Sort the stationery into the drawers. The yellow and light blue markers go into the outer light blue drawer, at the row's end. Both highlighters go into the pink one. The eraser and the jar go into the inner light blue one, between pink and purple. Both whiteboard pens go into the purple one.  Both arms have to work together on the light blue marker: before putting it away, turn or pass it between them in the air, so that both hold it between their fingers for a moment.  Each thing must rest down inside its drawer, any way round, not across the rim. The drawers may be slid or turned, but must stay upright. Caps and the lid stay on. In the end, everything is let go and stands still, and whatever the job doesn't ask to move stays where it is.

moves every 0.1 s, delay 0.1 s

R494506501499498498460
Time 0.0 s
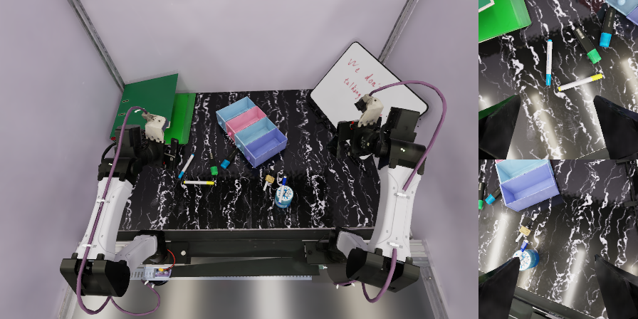C558 R569667370463557574593522530084 L433686374529563572594497465084

R487512501498495497460
R478521503497492495471
R471526505498489493500
R475521507500491493500
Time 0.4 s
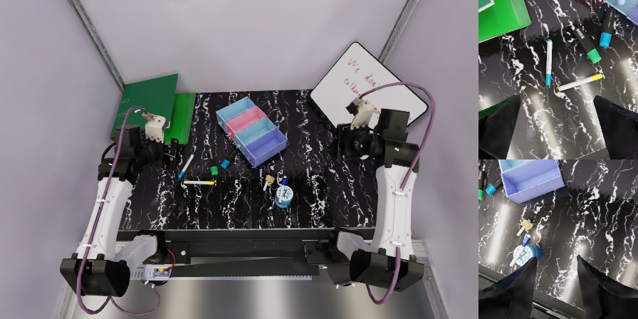C558 R563674369459563566591521536045 L433686374529563572594497465084

R476520509502492492500
R477519512503492492500
R477519513503493492500
R475521513503492492500
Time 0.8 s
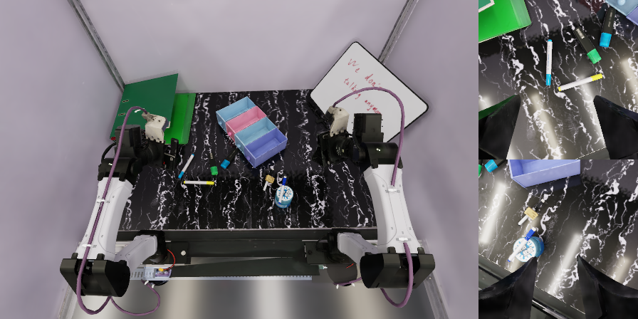C558 R554683368456568558587516547045 L433686374529563572594497465084

R474523515502492492500
R476522514502493493500
R475524515502492493500
R474525515502491493500
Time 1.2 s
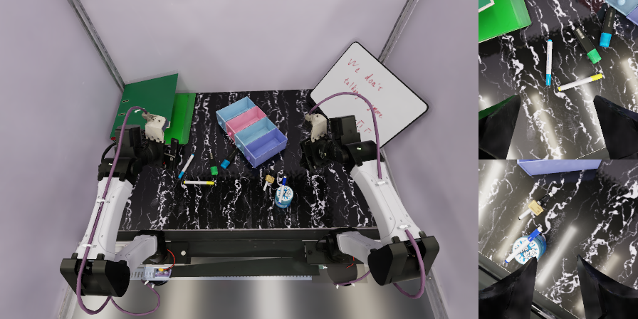C558 R546692369456574551582511555045 L433686374529563572594497465084

R477519514503492495500
R475521514503490494500
R475523514503489493500
R479517513503491494500
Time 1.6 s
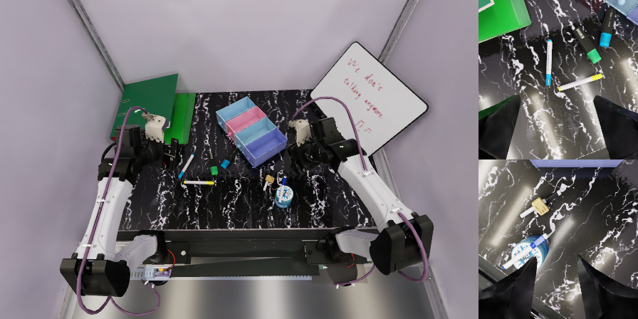C558 R539700370456578544577509563045 L433686374529563572594497465084

R479521512502489493500
R480522512502488493500
R477525512502485492500
R476528511501483491500
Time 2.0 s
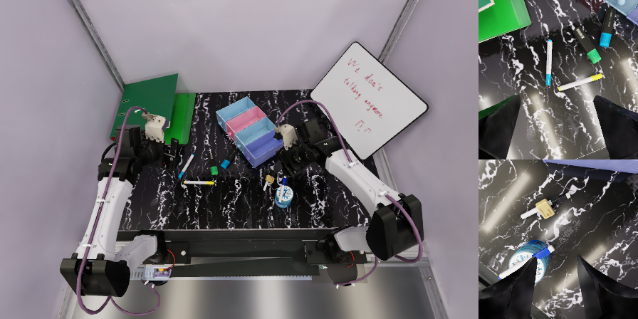C558 R533709371457583535570506571045 L433686374529563572594497465084

R479525511501482491500
R481520512502482491500
R483515514503481492500
R483509515503481493500
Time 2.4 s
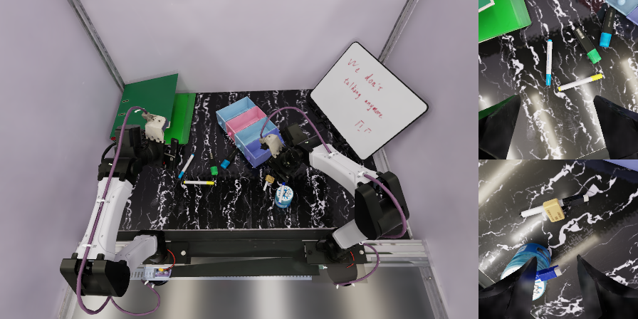C558 R529721370462590522558505581045 L433686374529563572594497465084

R487502513504486496500
R490503510502486495500
R493503507501486494500
R493502507501487494500
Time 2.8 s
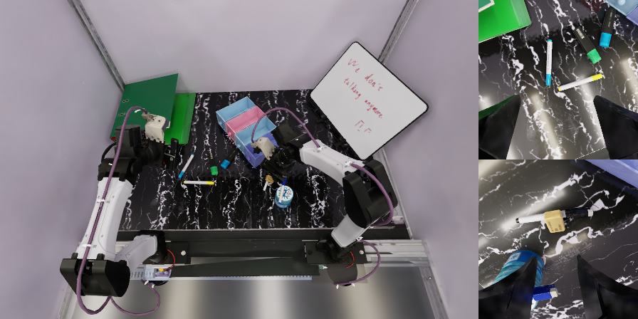C558 R526724372464592517547503588045 L433686374529563572594497465084

R494503505500487494500
R496503502500488494500
R496501503500488495500
R496502503500491496500
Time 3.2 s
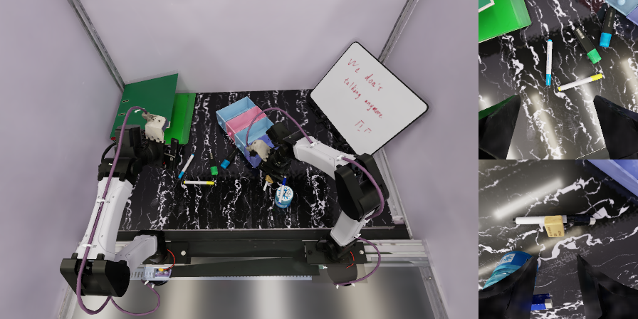C558 R525727373467594511538502592045 L433686374529563572594497465084

R496503503500493497500
R496502503501495498500
R495499504501496499500
R495497504502497500500
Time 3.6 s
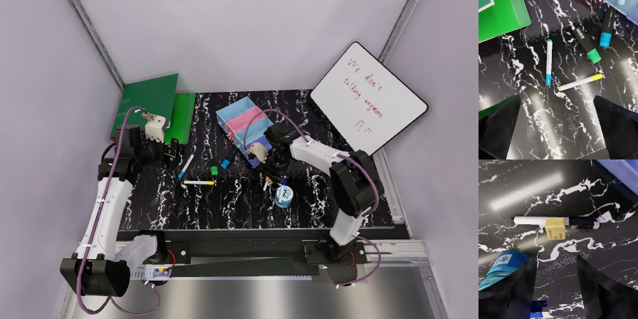C558 R525729372469595509535503594045 L433686374529563572594497465084

R495495504502497500500
R495495504502497500500
R495495504502497500500
R495495504502498500500
R495495504
